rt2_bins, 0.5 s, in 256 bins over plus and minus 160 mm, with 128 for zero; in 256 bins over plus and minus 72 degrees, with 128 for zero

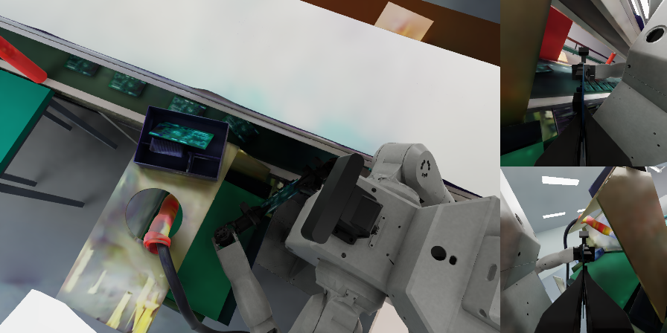R 189 -142 203, 51 81 29, 83 -37 -42, 2. L 247 -7 196, -44 -90 -6, -83 38 42, 2. Camera 244 141 1275, 13 -23 -96, -86 -51 0

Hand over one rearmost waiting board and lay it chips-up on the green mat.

0 127 128 129 129 127 128 12 128 128 127 128 128 128 255
